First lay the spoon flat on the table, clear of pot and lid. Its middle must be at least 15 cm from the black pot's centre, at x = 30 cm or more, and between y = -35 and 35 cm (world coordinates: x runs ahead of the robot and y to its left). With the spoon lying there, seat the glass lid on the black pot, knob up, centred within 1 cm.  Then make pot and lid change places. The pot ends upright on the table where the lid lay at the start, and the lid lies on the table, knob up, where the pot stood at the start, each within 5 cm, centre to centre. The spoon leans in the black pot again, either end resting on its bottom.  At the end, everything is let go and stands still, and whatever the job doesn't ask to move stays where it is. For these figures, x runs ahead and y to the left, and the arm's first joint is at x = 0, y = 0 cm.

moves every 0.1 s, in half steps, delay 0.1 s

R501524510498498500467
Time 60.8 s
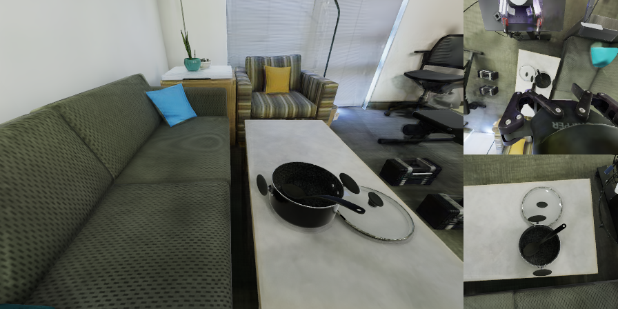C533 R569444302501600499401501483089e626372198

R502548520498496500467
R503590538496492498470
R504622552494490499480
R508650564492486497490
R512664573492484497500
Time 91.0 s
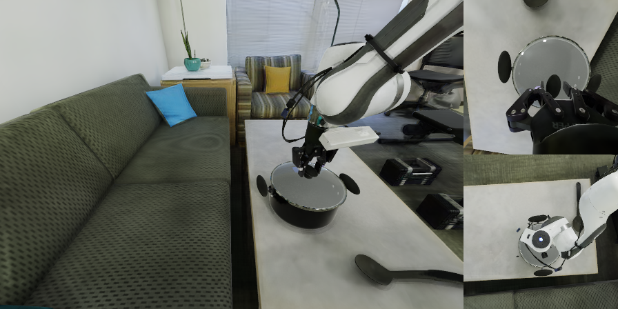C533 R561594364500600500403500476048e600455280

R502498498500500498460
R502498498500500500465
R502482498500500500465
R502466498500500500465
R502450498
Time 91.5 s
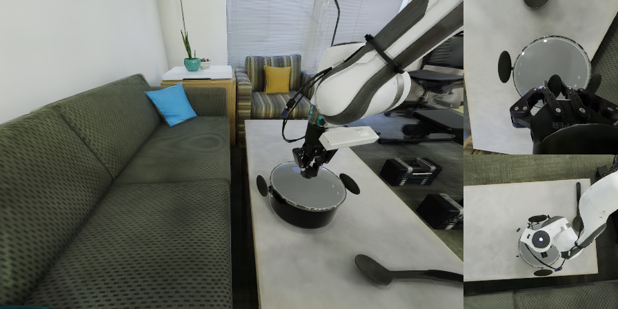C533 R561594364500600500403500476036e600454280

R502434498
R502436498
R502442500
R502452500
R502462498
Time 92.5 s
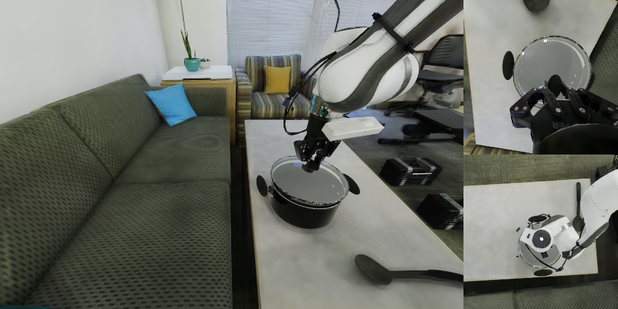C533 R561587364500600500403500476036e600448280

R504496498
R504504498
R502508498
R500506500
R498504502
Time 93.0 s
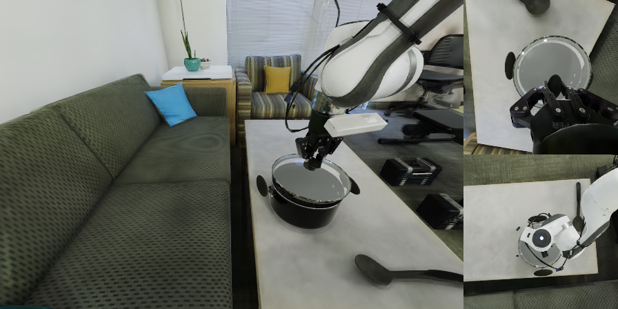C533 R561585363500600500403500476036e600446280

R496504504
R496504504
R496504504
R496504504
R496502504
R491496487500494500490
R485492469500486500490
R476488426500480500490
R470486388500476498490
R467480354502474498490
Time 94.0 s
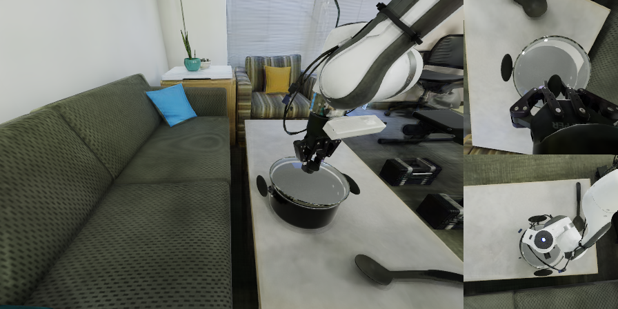C533 R558586359499600499404498473036e599444279

R466474334502472498490
R469468324504474498490
R474462322504476498490
R479460325504478496490
R483460329504478496490
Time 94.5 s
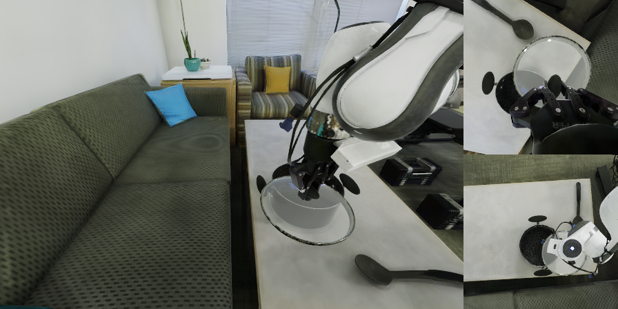C533 R548586331499600498409498459036e592433274

R489462354506480497490
R495466378506484497490
R506478411506488497490
R511490439506490499490
R513516463508492499490
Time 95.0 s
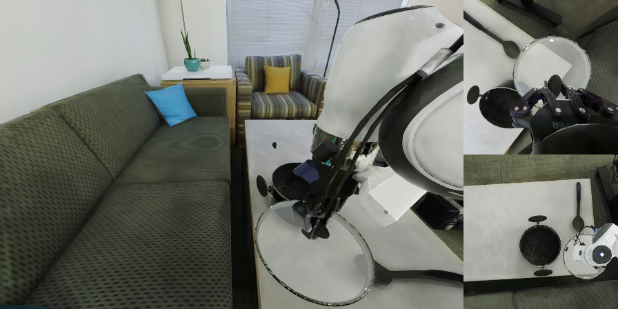C533 R542585307500600496413498450036e585425266

R514538479508496499490
R513578491506496499490
R508616497506498501490
R503642508506498501490
R500656518508498501490
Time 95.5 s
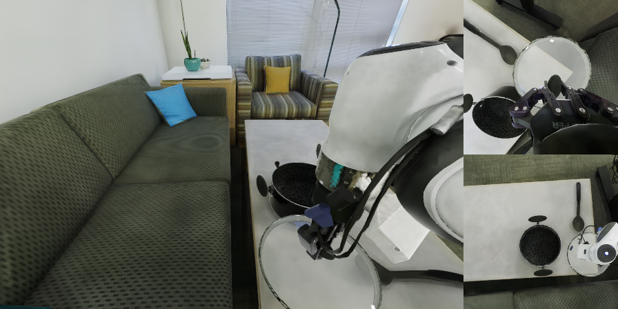C533 R544594301501600496414499449036e582431266

R496638526508496501490
R495616531508496503490
R491580531508496503490
R491554531508496503490
R492530525508494503490
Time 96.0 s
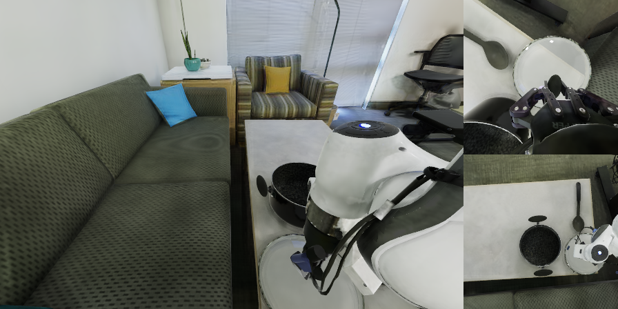C533 R545616303501600497414499450036e580450269

R496516518506494501490
R499508514506494501490
R503506510504494502490
R505504506504494500531
R506502503504494500531
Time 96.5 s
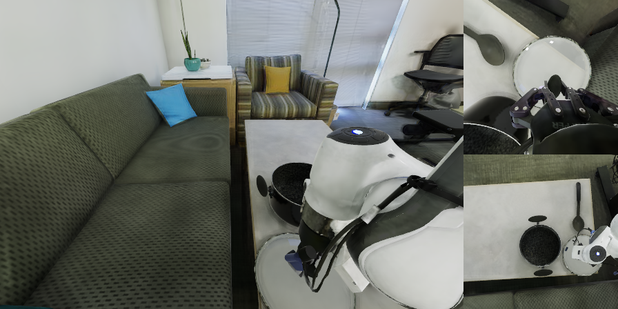C533 R543618305500600498414499450036e580454269

R506502503504496500531
R506504499502498500522
R506504495502498500513
R507506493
R507506493
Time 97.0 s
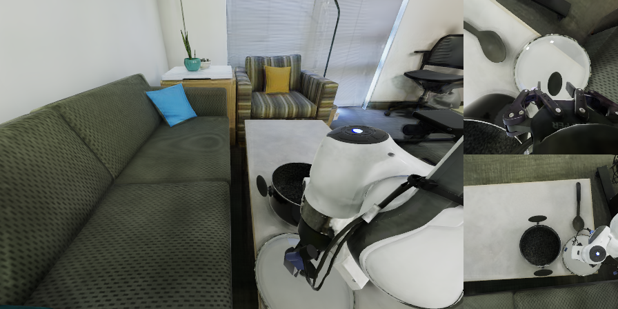C533 R543617306500600499414499448067e580454269

R507506493
R507506491
R505506492
R503504494
R502502498
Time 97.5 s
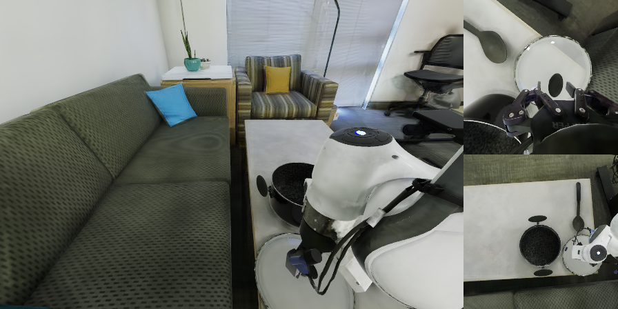C533 R544618306500600500415500447067e580454269

R500500500
hold
hold
R498478500
R498456500
R499420508500496500480
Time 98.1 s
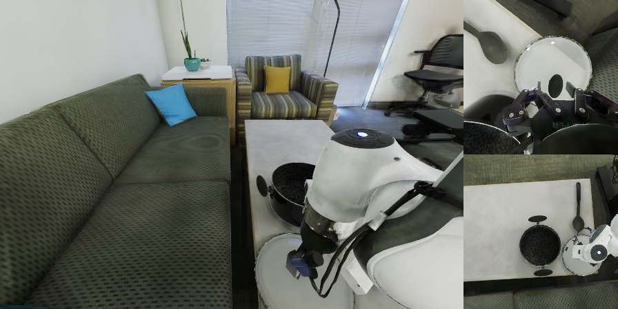C533 R544618306500600500415500448067e580453269

R501386514498492498480
R503380558498480498484
R510388597496466496494
R515410631494462497500
R513434649494464499500
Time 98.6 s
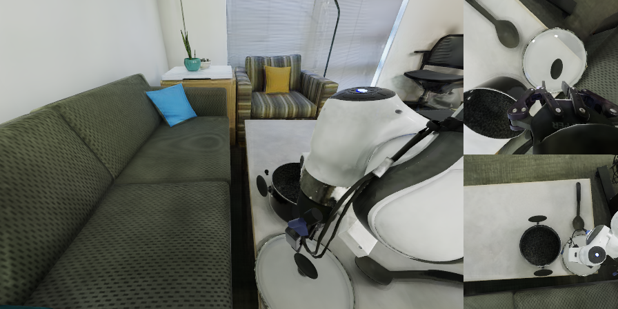C533 R542603316500600503420502440047e583443270

R506456642494468501500
R497474629494470501500
R488490595494474501500
R482502572494478503500
R484510542494484503500
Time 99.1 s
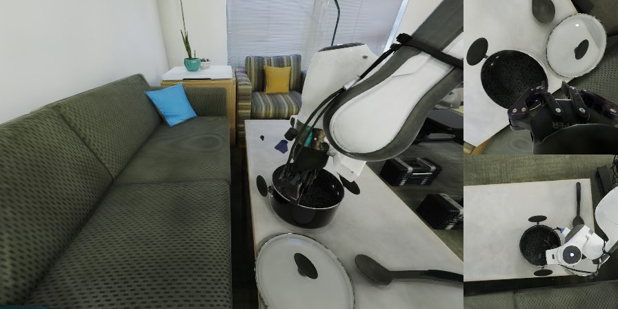C533 R545593340501600502431502428047e593443276

R486512523494488503500
R491510513494492503500
R493506509496494502500
R495502508496494502500
R495500508496494502500
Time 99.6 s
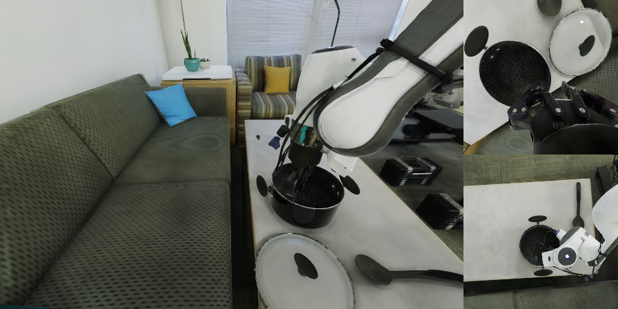C533 R544594343501600502434502425047e594446277

R497500508496496500500
R499502506
hold
hold
R498502496
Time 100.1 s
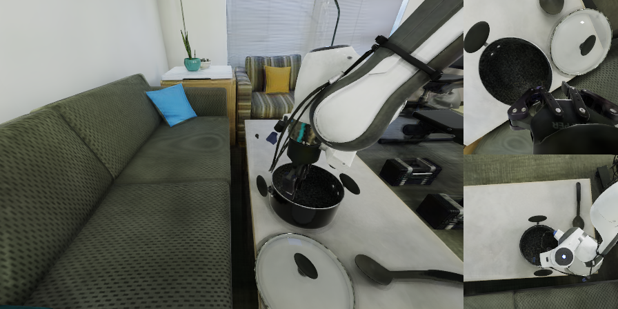C533 R543594344500600500435500424047e595448278

hold
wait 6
R500520500
R500544498
R500572498
R500594500
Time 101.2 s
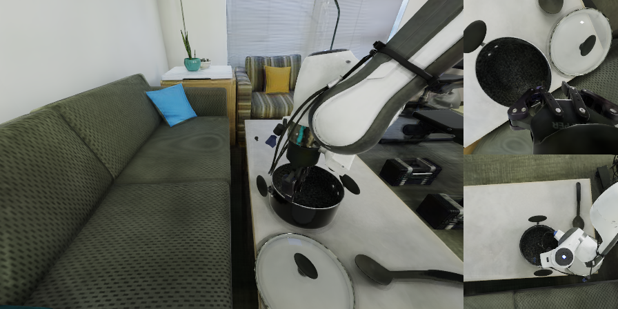C533 R543597343500600499435500424047e594450278

R499588506
R497574510
R495548514
R495526516
R497512516
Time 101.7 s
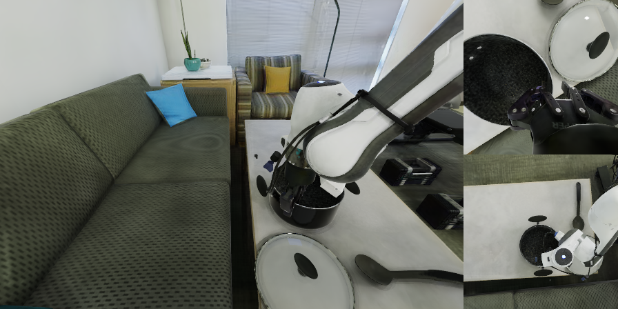C533 R543609342500600499435499424047e594461277

R499504514
R501502510502498500460
R500502504500498500460
R502502500500498500460
R502502498500500500468
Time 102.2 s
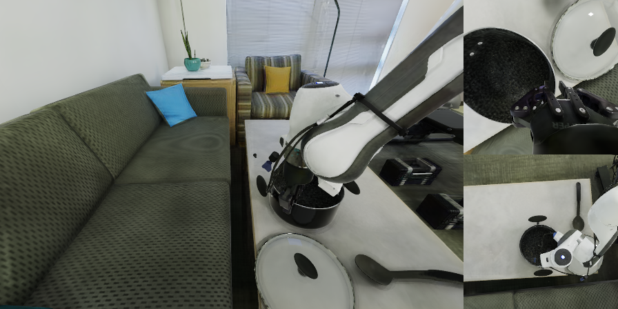C533 R543609344500600500435500424028e594463277

R502502498500500500477
R500502498500500500487
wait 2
R500488498
R500476498
R500464498
R500452498
R500452498
R500452498
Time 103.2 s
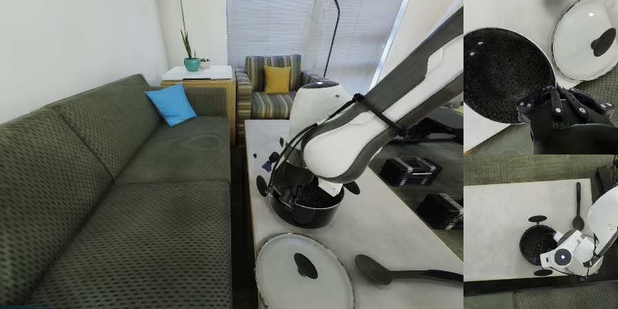C533 R543609343500600500436500423005e594462277

R500452500
R500452502
R500456502
R502464502
R504476498
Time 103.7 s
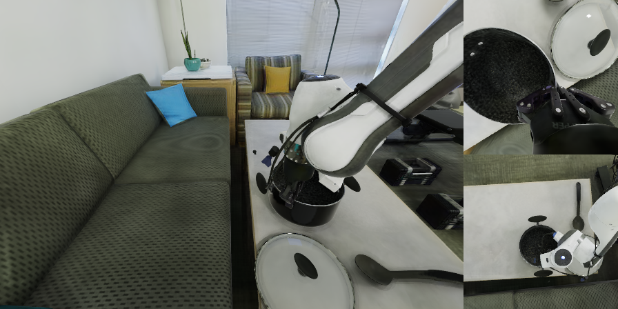C533 R542606344500600500436500423005e594460277

R506490495
R505500494
R504506496
R500508500
R496506504
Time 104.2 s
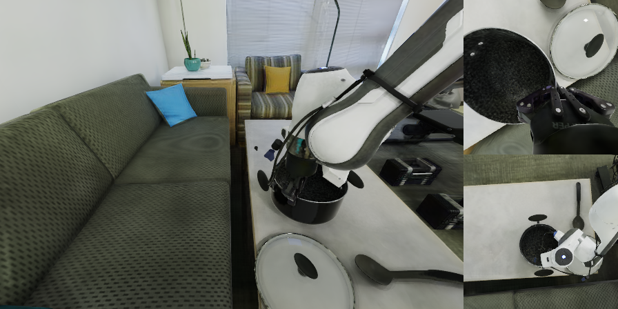C533 R543603343501600499436500423005e594455277

R495502506
R495502506
R495502506
R495504506
R496504504
R496504504
R496504504
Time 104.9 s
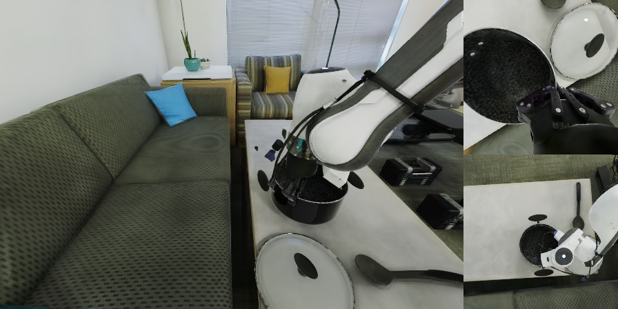C533 R543603343500600500436500423005e594455277

R496504502
R496506502
R498506500
R516504495500492500496
R535498491500486500496
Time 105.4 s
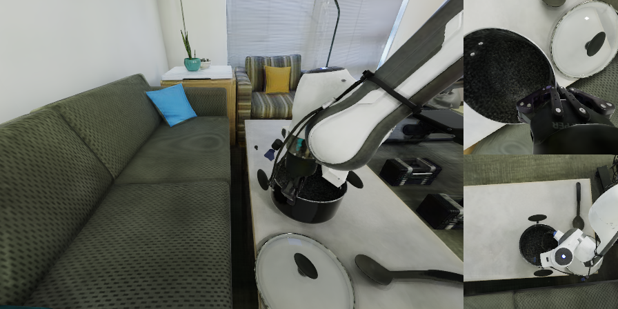C533 R543603344500600500435500424005e594456278

R571496486502478500496
R605492481502474500496
R640488472502474498496
R659480462500476498496
R665472456500474498496
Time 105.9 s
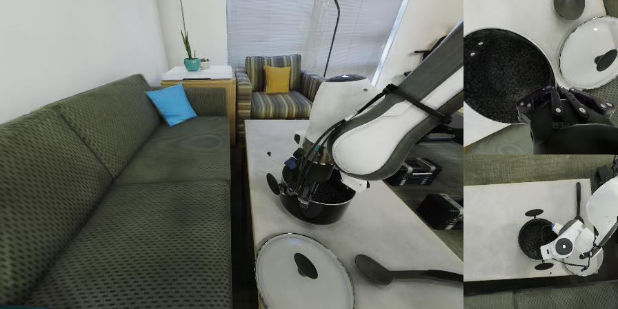C533 R556607343500600502442502418005e600454280

R662468448498472498496
R656464444498472500496
R650464443498472500496
R648466445500472500496
R646470445500472500496
